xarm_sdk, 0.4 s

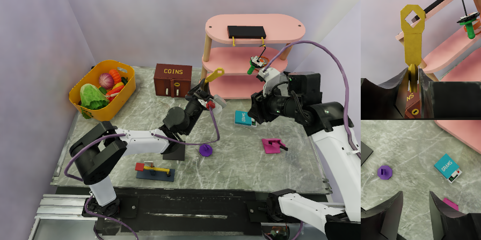R 277 -204 282, 65 44 -62, 59 -80 6, 40. L 365 -35 314, 79 -49 37, -22 -78 -58, 14. Camera -144 44 846, 55 1 -83, 2 -100 1
right.set_servo_cartesian([277.3, -204.1, 281.6, 174.8, -51.6, 40.4])
right.set_gripper_position(395)
left.set_servo_cartesian([364.7, -35.1, 313.6, -57.8, -46.7, -146.5])
left.set_gripper_position(135)

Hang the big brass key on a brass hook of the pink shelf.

right.set_servo_cartesian([278.0, -256.9, 271.2, 173.6, -58.1, 26.7])
right.set_gripper_position(394)
left.set_servo_cartesian([382.8, -73.7, 308.8, -50.9, -62.4, -146.3])
left.set_gripper_position(0)
